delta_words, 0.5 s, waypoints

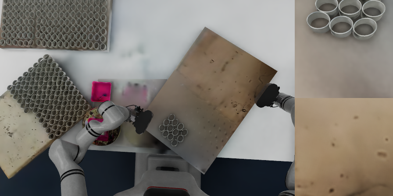R 450 970 81, 3 95 32, 52 -28 81, 0. L -140 962 -35, 16 99 -5, -54 4 -84, 0. Camera 994, -11 99 5, 99 11 0

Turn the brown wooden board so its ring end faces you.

R left 30 up 7 away 73 tipaway 6 ccw 14 tipright 2 L right 31 up 1 near 71 tipnear 6 ccw 13 tipleft 1
